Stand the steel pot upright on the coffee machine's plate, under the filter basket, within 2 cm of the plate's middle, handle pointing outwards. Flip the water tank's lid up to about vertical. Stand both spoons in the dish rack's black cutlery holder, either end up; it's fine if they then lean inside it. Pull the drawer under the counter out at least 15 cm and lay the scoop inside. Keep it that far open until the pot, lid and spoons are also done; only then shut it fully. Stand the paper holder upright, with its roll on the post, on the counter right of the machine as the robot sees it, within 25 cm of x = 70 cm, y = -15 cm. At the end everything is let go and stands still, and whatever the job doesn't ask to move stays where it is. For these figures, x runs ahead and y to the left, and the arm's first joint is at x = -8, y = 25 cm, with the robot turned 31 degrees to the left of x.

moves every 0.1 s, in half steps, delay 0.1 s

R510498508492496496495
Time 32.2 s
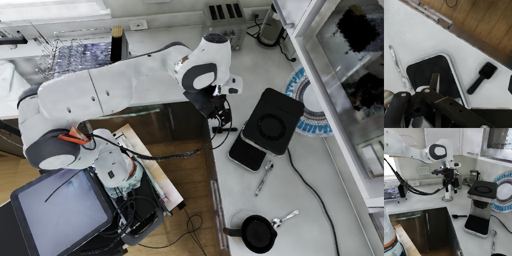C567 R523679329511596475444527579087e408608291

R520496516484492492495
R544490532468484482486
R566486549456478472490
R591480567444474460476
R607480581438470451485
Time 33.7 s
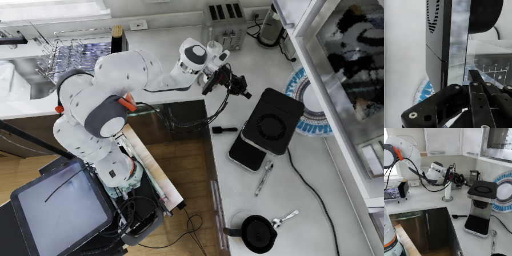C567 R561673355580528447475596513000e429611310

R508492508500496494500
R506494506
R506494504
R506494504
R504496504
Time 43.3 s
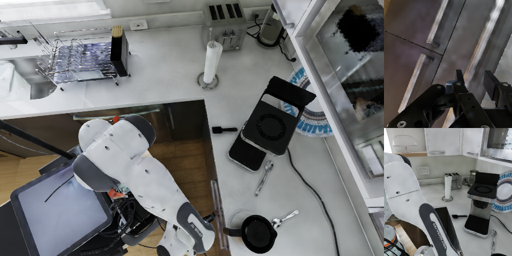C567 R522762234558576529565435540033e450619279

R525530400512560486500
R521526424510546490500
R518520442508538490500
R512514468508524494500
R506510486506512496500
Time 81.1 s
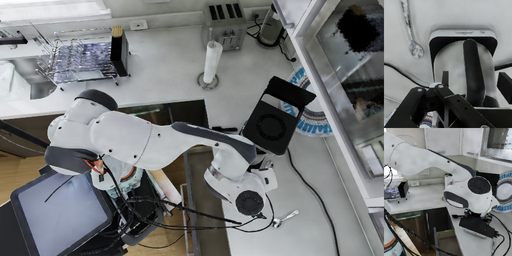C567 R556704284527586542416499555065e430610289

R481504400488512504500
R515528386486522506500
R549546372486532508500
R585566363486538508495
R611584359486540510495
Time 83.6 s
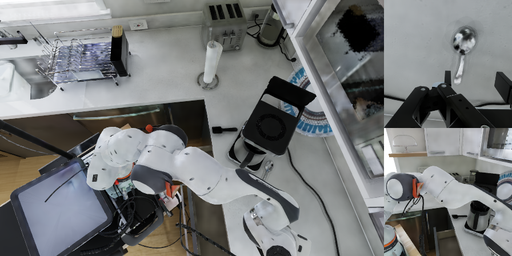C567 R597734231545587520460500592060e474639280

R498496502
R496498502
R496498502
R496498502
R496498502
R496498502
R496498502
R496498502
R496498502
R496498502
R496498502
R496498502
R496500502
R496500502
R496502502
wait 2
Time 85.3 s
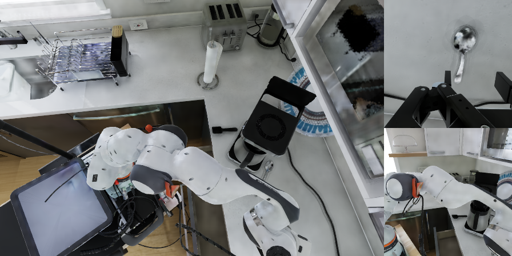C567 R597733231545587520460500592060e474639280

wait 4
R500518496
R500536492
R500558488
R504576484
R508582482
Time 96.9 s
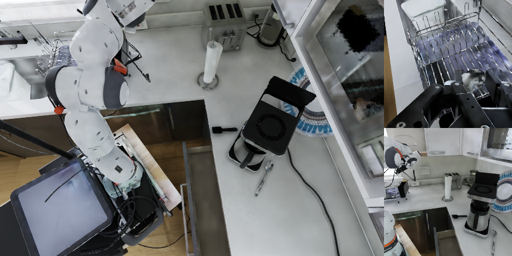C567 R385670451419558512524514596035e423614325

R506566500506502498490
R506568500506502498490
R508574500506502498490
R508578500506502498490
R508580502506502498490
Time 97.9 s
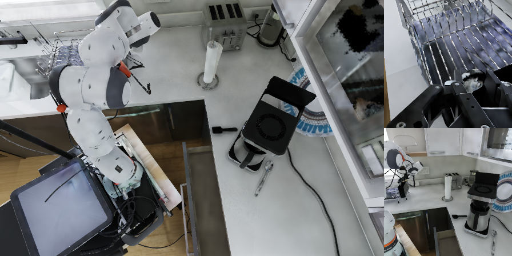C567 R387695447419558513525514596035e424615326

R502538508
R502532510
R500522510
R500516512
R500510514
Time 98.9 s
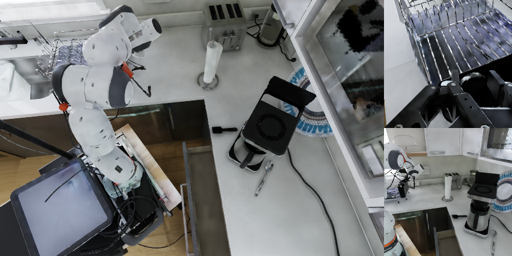C567 R387701446420558514525513596047e425616327

R496502508502498500507
R498500504
R498498504
R500496504
R500496502
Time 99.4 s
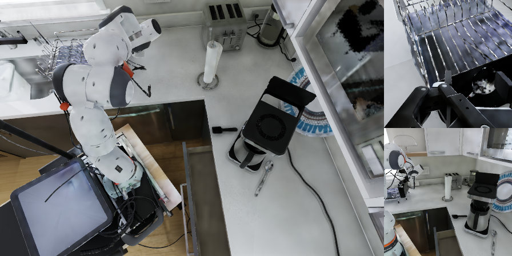C567 R387702447420558514525511596059e426616328

hold
hold
hold
R502500496
R502500496
R502500496
R502500496
R502500496
R502500496
R502500496
R500500496
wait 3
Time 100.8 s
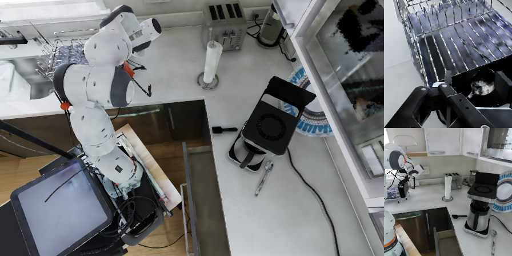C567 R387701448419558514525511596059e426617328

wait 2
R500484500
R500470500
R502446500
R502428500
R514418490500502490500
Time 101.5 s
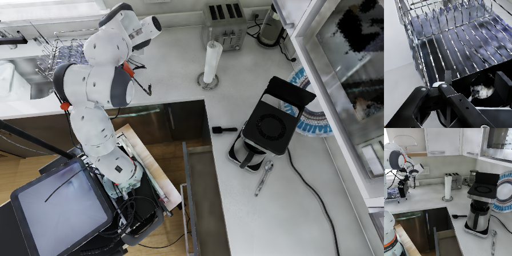C567 R387698448419557513524512596059e426616328

R524414482498502484500
R544420470496500474500
R558426461496500466500
R584444447492502466500
R603462435490506468500
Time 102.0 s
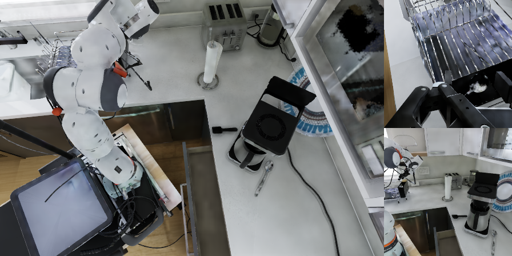C567 R393684445426567511524511596059e422613322

R631484419488510474495
R649498409486512478495
R659512399484514482495
R661522393484516486500
R657528393484516488500
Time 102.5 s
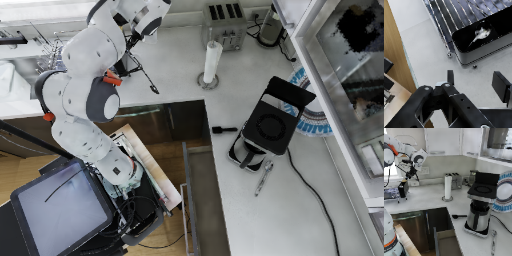C567 R420682431439579508532516593053e420611315

R653530393484514490500
R651532395486512492500
R649532397486512494500
R647536399488510494500
R647540401488506494500
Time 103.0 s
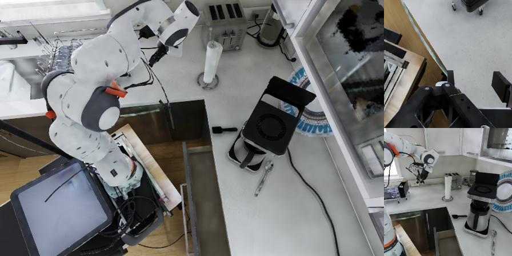C567 R449687413444583504543525587053e423610311

R647546405488500492500
R647548409486496490500
R649550415486488488500
R649550417488482484500
R649554419488474482495
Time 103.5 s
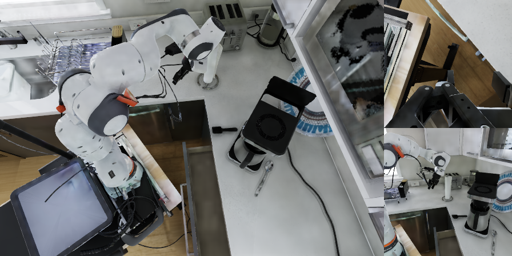C567 R482696391453588495550531581053e431612311

R649558419490468478495
R649564421492462474500
R649568423494456470500
R647574425498448466500
R641576425500442462500
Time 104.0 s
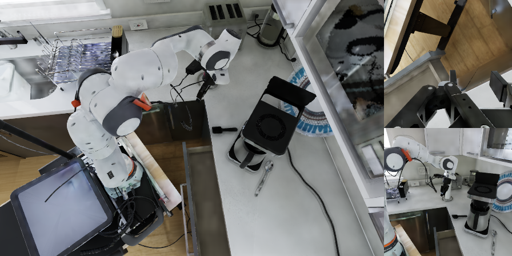C567 R510708372470593478540533585048e439615313

R629580427504438460500
R617580425506436460500
R601578427508434462500
R589570429510434462500
R565554439512440468500
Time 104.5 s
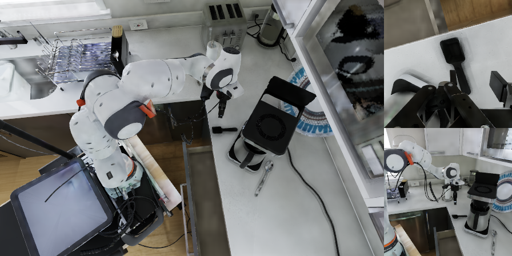C567 R538722358504596474517525595048e442616312

R544542450512448474500
R524528464512456480500
R516518474510462482500
R502508486508472488500
R492500494504480492500
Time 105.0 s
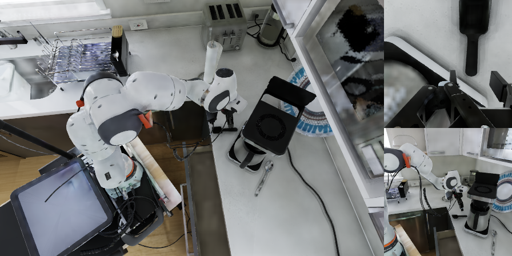C567 R549731349522596482497519598048e441615308

R488494500504486496500
R488490504504490496500
R488490504504490496500
R488492504502490498500
R486494500502492498500
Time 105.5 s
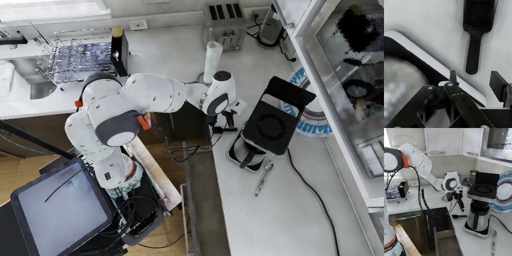C567 R549731348526595484492518598048e440614307

R490496500
R494498500
R496500502
R500502504
R502502504
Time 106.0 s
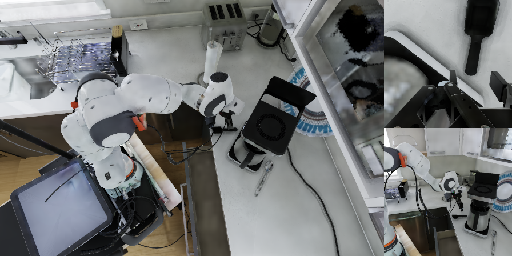C567 R548730348528595486489518598048e438613306

R502502504
R504502504
R504502502
R504502502
R504502502
R502502504
R502502504
R504502504
R504502504
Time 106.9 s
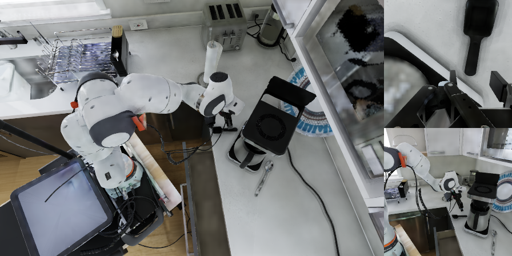C567 R548730348527595486489517598048e438613307

R504502502
R504502502
hold
hold
hold
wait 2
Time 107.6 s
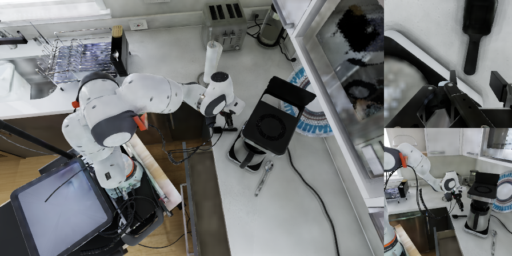C567 R548731349527595486489517598048e439613307

hold
R494512498
R492526498
R488546498
R484562498
R486570496
R488568494
R494558494
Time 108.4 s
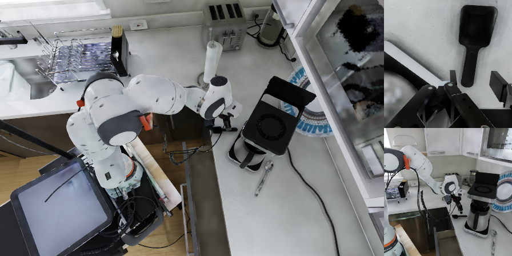C567 R547739349525596486489517598048e442615308

R496548494
R498538494
R498530494
R498524494
R496520496
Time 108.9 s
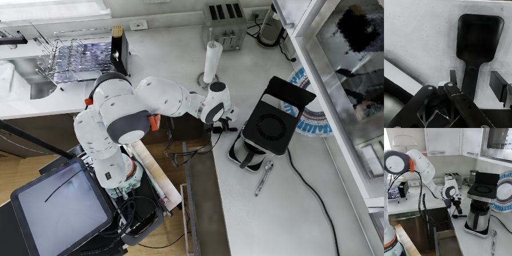C567 R546748349525596486489517598048e446617310

R496512496
R496506496
R496502494
R498500494
R498500494500498496460
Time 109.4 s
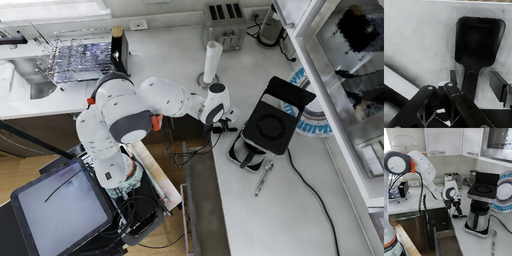C567 R546749349525596486489517598048e448618311

R496502494500498496460
R494500496500500498460
R494498496500500500465
R496496498500500500475
R498494500500500500481
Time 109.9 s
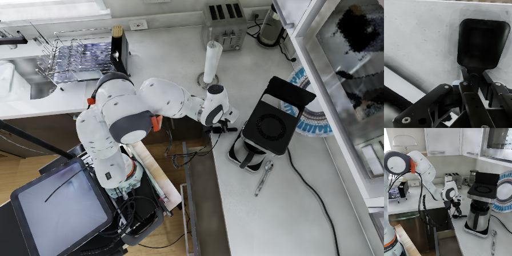C567 R546750348527595486489517598019e448618310

R498494500500500500481
R498494500500500500481
R498496498
hold
hold
hold
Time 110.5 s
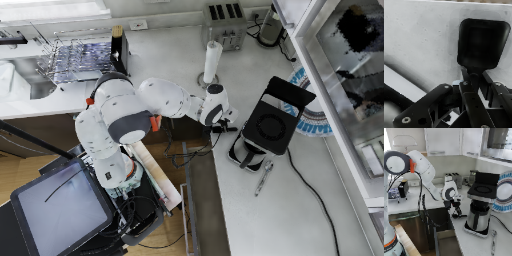C567 R546749348527595486489517598019e447618310

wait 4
R500486500
R500470500
R500448500
R498432500
R482424494498494502490
R468422492496490500490
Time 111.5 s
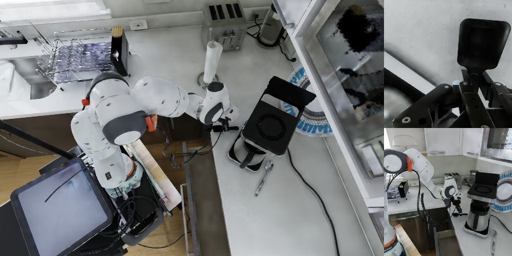C567 R547743348529595486490517598019e443616309

R440424479496482498490
R416424469494476496490
R402434445494484498490
R401444425494492498490
R405464383494514502490
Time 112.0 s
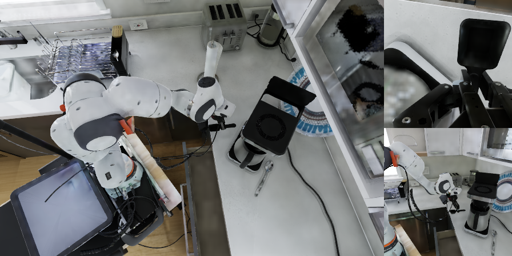C567 R538730344532594487482520596019e429610303

R411480347494532506490
R424498319496552510490
R432510311498564512490
R442520313502572514490
R448526318504576514490
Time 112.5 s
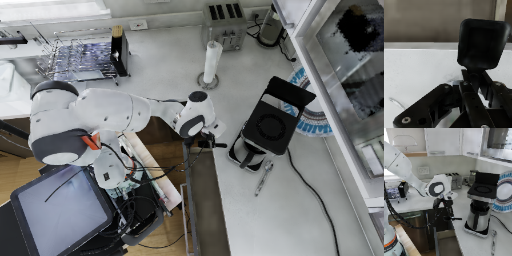C567 R524729315523594477505523597019e413608294

R456532322506578514490
R462534324506580512490
R470540326508576510490
R478546324508574508490
R490558322506568504490
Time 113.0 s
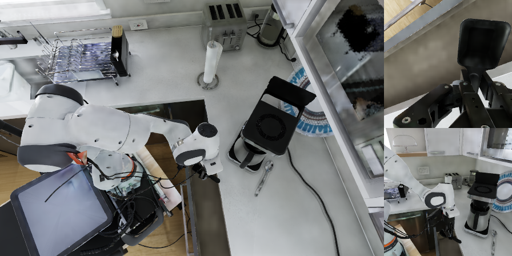C567 R515735279504596474548521585019e413608291

R502564320504562502490
R524572322500550496490
R538580322496542492490
R549580342490528488490
R553578358486518488490
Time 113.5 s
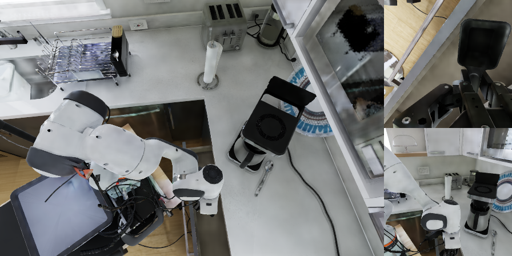C567 R512745247497597476574518564019e424609287

R551564392486508490490
R547550420488502492490
R538532448490500494490
R530516466492498496490
R524508476494500498490
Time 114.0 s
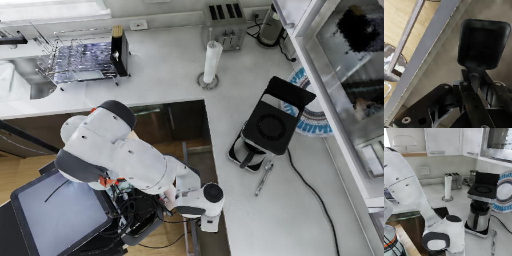C567 R516755232501596472579517560019e438613285

R520502482
R518502482
R516502484
R514504486
R510504488
